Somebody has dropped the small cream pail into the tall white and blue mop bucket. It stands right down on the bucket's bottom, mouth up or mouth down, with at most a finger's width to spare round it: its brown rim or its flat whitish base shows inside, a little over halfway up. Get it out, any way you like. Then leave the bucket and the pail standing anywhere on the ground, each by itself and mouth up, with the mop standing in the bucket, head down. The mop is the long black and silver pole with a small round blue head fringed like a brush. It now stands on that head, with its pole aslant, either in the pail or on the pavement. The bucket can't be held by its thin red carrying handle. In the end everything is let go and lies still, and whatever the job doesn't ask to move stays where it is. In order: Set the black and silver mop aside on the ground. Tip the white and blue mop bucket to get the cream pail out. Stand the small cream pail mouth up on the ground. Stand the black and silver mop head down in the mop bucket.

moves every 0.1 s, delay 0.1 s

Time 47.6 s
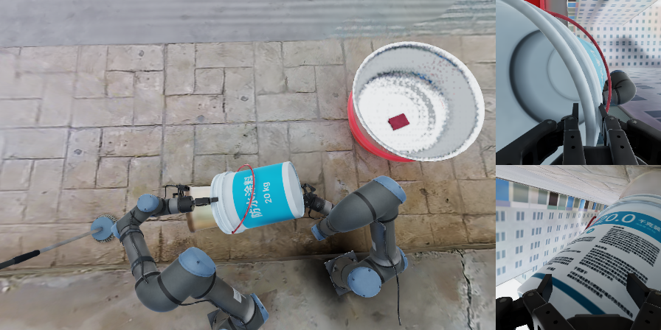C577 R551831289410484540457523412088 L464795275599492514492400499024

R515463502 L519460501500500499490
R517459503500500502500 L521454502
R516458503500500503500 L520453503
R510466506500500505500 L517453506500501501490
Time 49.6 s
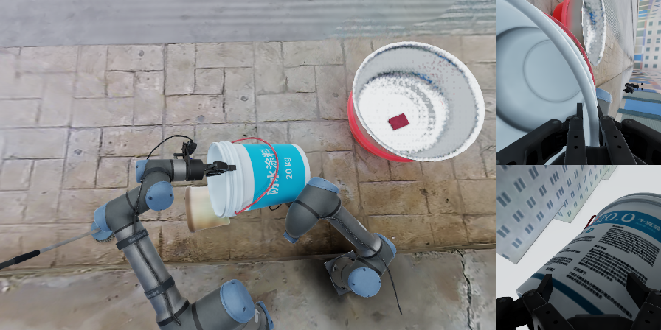C577 R518816304449427545459475412088 L486725298586550512549413507015

R468494502496499511500 L520472508498500515490
R471508501493497504500 L517482507498500512490
R473516500492495499500 L516486507498500511490
R476528499491493491500 L515492505498500508490
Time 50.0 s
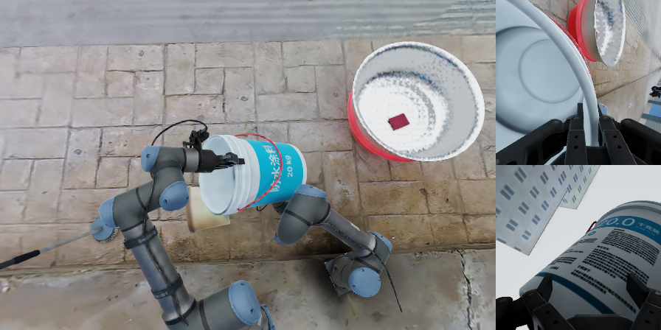C577 R507818304450428549464466413088 L493718301577563511562422509013

R477533499490491486500 L515496505499500507490
R479538498489490483500 L514499503499500506490
R480538499489490482500 L514500503500500506490
R481539498490490482500 L514501502499500505490
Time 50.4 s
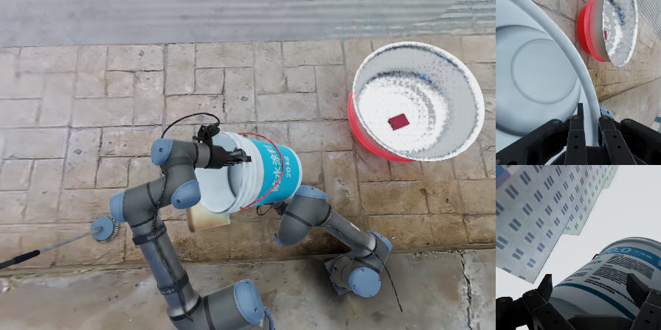C577 R500830303433444550467462413088 L498717302573568510567427510013

R481538498490489482500 L514501502500500505490
R488524498494493489500 L509499501499500503490
R495509500497497495500 L503501501
hold
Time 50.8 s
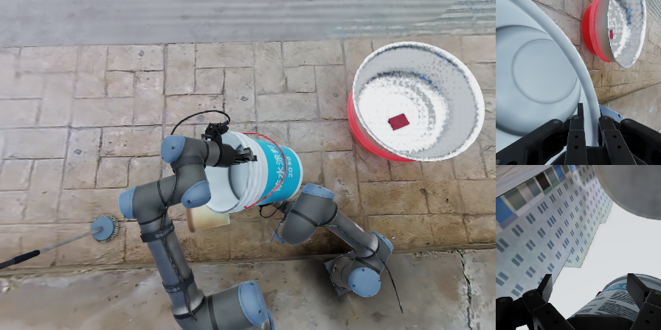C577 R495839303421460547469460414088 L501717302570571509570430510013

hold
R501502501
R501502501
R501502500
hold
R495510499498497496500 L506500501500500502490
R489518499495494492500 L511501502500500504490
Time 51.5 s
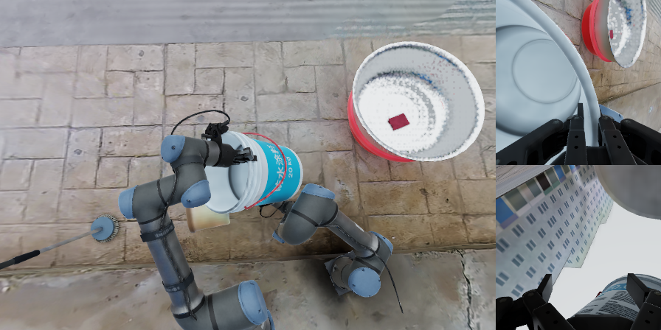C577 R495840303420462547469460414088 L501718302570571509571430510013

R505515503496496493500 L516501502500500505490
R525504507498500497500 L516501502500500505490
R554500512500504500500 L516500502499500505490
R568501515499505499500 L517500502499501505490
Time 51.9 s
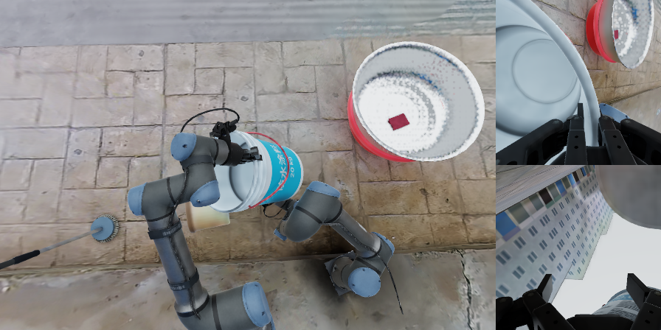C577 R501844305417469546468458415088 L507718303565576509575435511013

R578502517500506499500 L517502503499501505490
R578503517499506498500 L517503503499501505490
R578502517500505499500 L518509505500501506490
R578503517499505499500 L519515506500502506490
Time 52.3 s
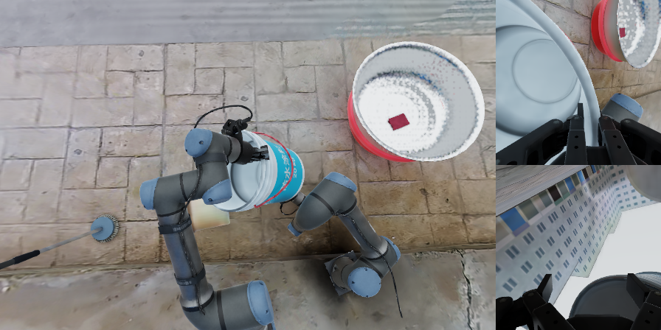C577 R530845311420471553461458418088 L513719304560580508579440511013

R578502517500505499500 L523528508499505507490
R578504516499506499500 L524536509499507508490
R573501516499505499500 L526549511499509510490
R567499516499504499500 L527555510500510511490
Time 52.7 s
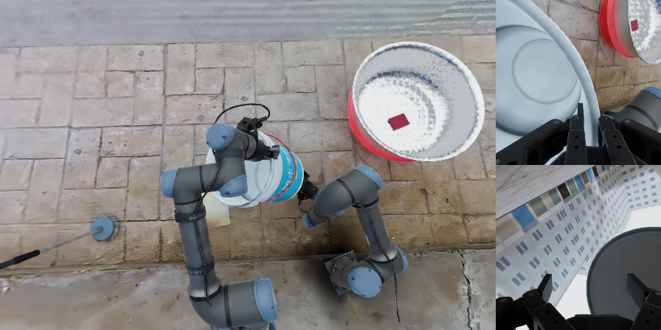C577 R559846317424472558455458421088 L522731307552585503585448505013

R553491515 L528562510499512512490
R542485515 L528564509500512512490
R534481514 L528562508501512512490
R533481514 L528559506501512512490
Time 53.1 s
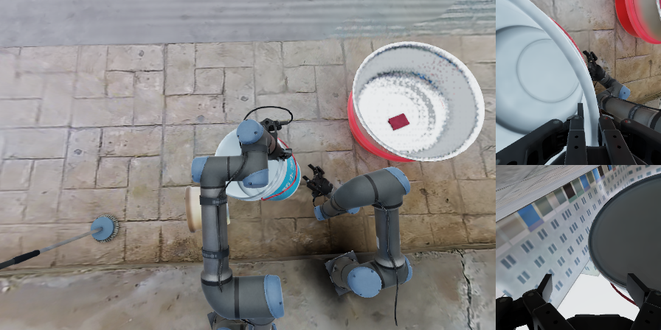C577 R576842322424473559454458422088 L532753310538592496592461491013

R533481514 L527554505502512512490
R533480514 L526552504502512512490
R528484512 L524548503503513512490
R521487509 L523547503503513513490
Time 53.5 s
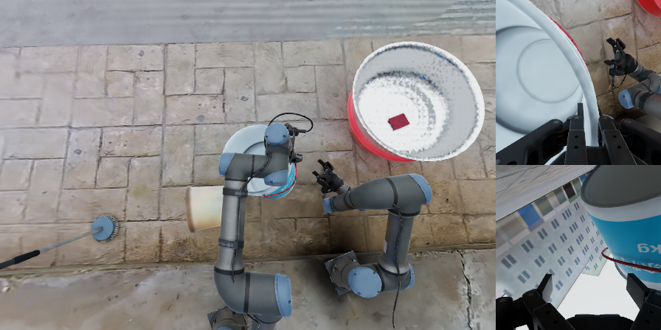C577 R588835327424473560454458422088 L542772312523597494594476476013

R510493505 L522547501504513513490
R504496503 L521548500504512512490
L518545498504511511490
L515542498504510510490
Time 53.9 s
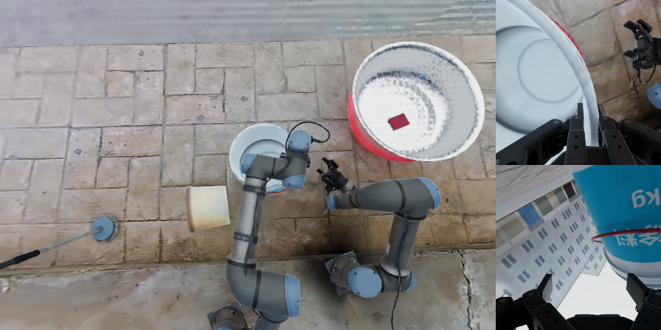C577 R590834328424473559454458422088 L550789312508600497592492461014

L512536497503508508490
L509531498503506506490
L507524497502503504490
L506518497502502504490
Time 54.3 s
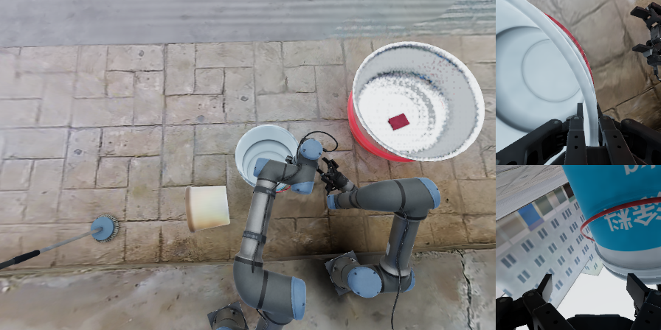C577 R590834328424473559454458422088 L553800311500600500588501453014

L504512498
L503510499
L502508499
L501506499
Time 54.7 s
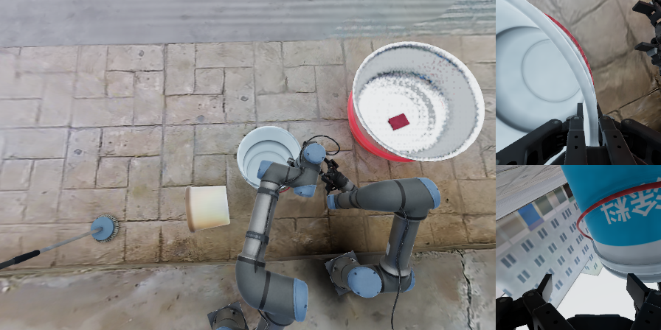C577 R590834328424473559454458422088 L555803310498600502588503452014

L500505499
L499504500
L498504500
L498503500
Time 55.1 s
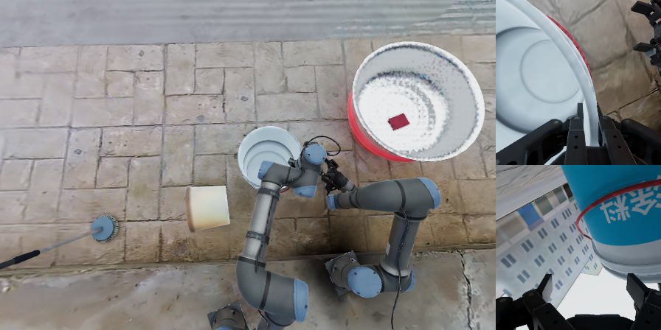C577 R590834328424473559454458422088 L556804310498600502588503452014

L498503500
L498503500
L498503500
L499502500
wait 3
L499501500500499501539
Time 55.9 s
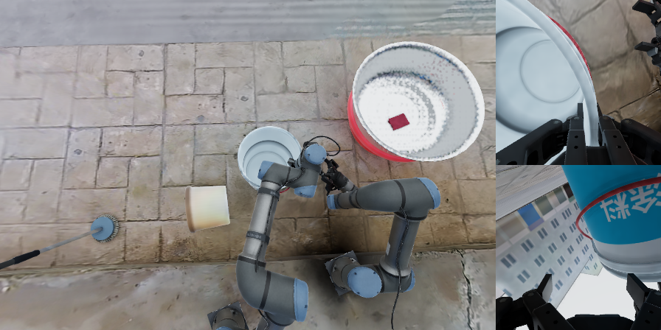C577 R590834328424473559454458422088 L555804310497600502588503452014

L499501500500499501539
L499501500500500501539
L501500500500501500527
L501500500500500500515
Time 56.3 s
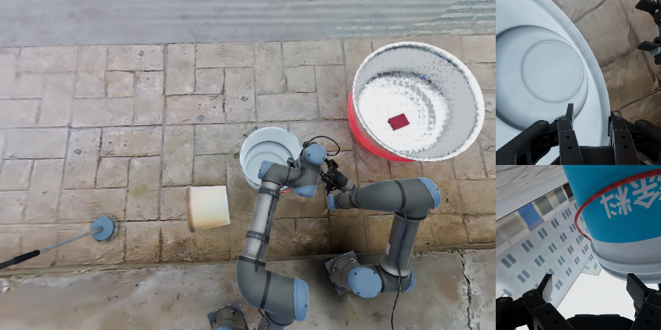C577 R590834328424473559454458422088 L555805310496600501588504453051

hold
hold
hold
hold
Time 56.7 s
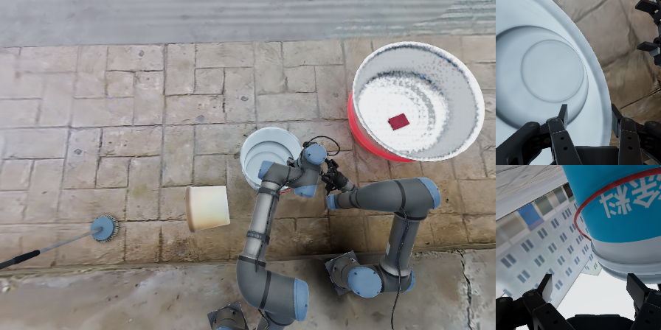C577 R590834328424473559454458422088 L555805310496600501588504453052

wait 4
L500493500
L500486500
L500469500
L500457500
L492447498500499498500
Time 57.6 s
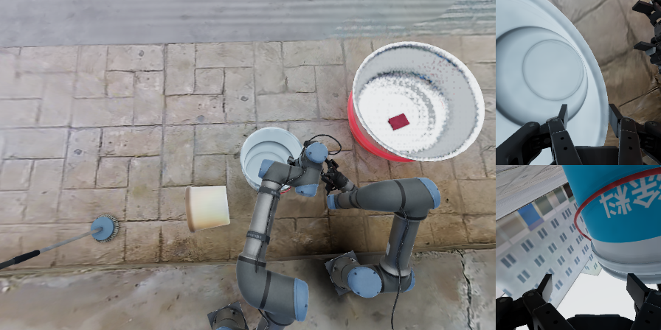C577 R590834328424473559454458422088 L555796310496600501588504453052

L485448495500499496500
L466460490499496493505
L453471486499495490505
L435487481498493487507
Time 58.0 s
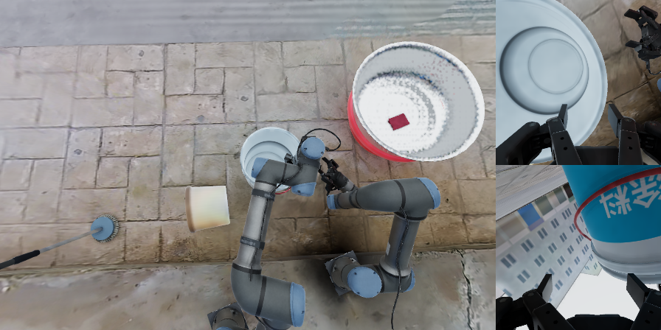C577 R590834328424473559454458422088 L545782307504600499590496457057

L429494479498492485500
L423500477497491484500
L424500476497491484500
L423500476497492484500
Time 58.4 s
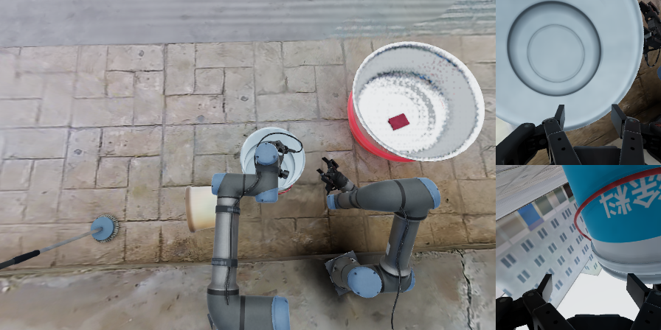C577 R590834328424473559454458422088 L518782299524597497591477467060

L423500477497491485500
L423500477497491484506
L424501476497491484506
L424501476498492484508
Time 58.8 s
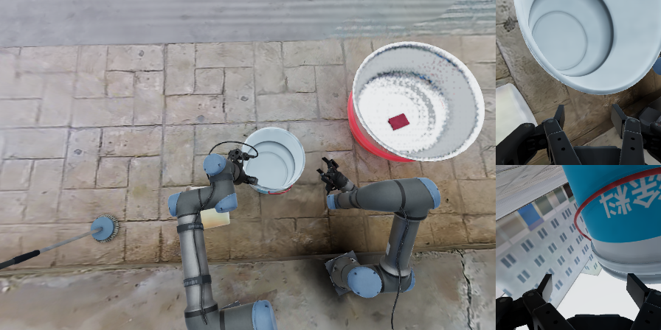C577 R590834328424473559454458422088 L487782289545589497587455479066

L424501476497492485500
L423500477497491484505
L423501477497491484500
L423502478497491484505
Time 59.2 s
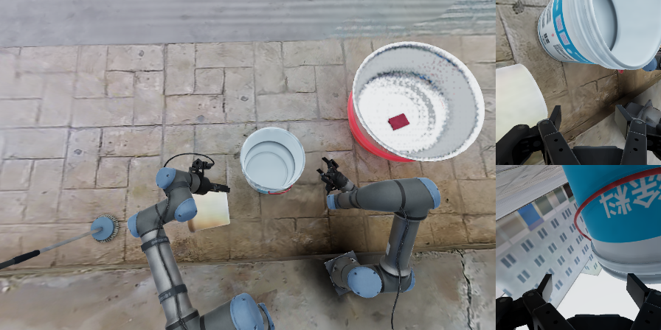C577 R590834328424473559454458422088 L462783282561579499579440489071

L423502477497491485500
L424503478497491484500
L425504478497492484500
L432513482498494483500
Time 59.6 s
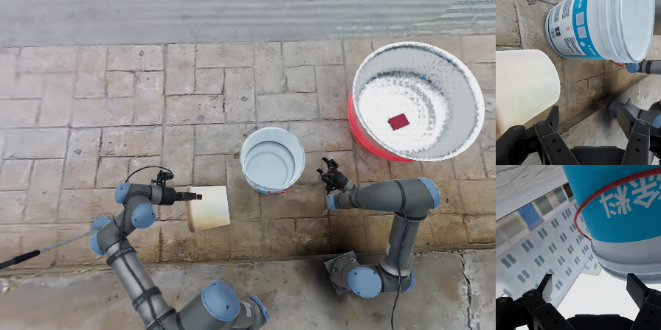C577 R590834328424473559454458422088 L434784273575566503566425500073

L439521484499495483500
L451536490500496482500
L459545493500497482500
L466553496501499481500
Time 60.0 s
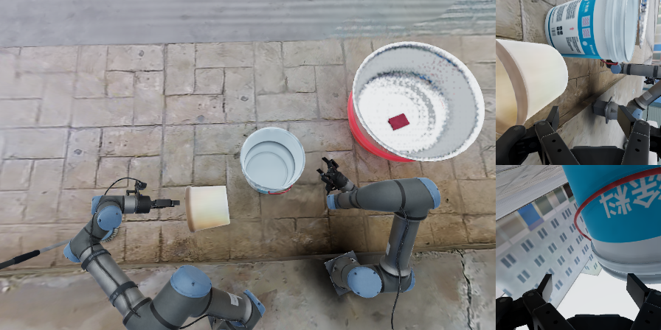C577 R590834328424473559454458422088 L413798269589544507544410504073

L468555497502500481500
L473555498502500482500
L478553498501500484500
L487544499501499488500
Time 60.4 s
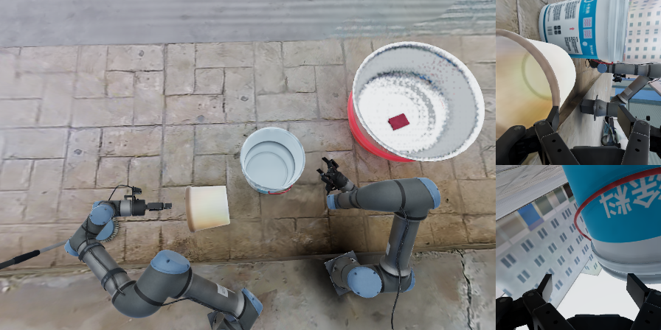C577 R590834328424473559454458422088 L405815268596526507525403502073

L494537499501499492500
L501524500500499496500
L503516500
L503506501
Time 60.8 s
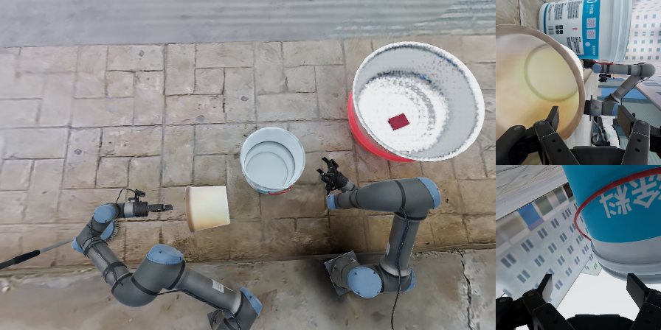C577 R590834328424473559454458422088 L404826268598518508518402502073

L502503500
hold
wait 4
L503500500
L506501501
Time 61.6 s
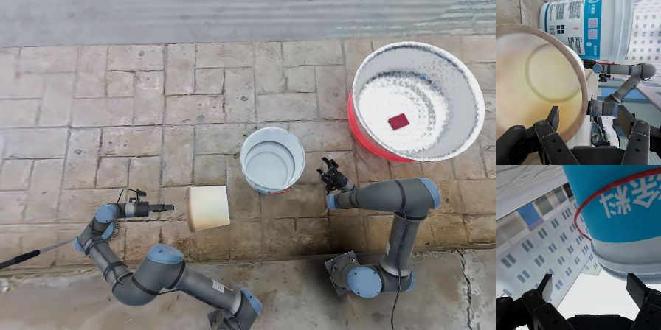C577 R590834328424473559454458422088 L404826268598518508518402502073

L513502501
L517501502
L524501502
L526502503
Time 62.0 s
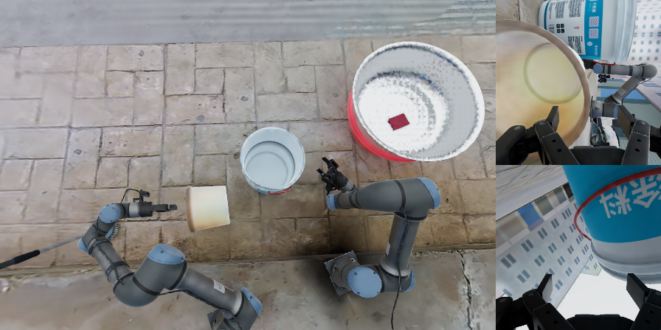C577 R590834328424473559454458422088 L410828268598518508518402502073

L529503503
L528503503
L526502503
L523501503
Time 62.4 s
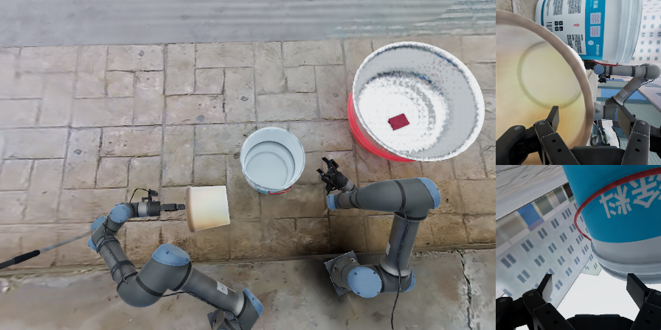C577 R590834328424473559454458422088 L420830269598518508518402502073

L516500502
L511500502
L505499501501501501460
L502498501501501501460
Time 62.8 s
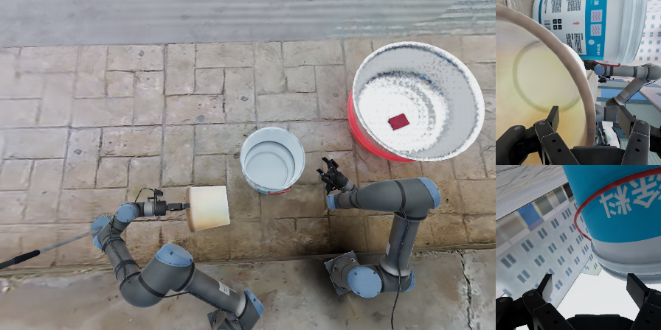C577 R590834328424473559454458422088 L425831270598518508518402502063

L500497500501500501460
L500498501500500500460
L500498501500500500460
L499498501500500500470
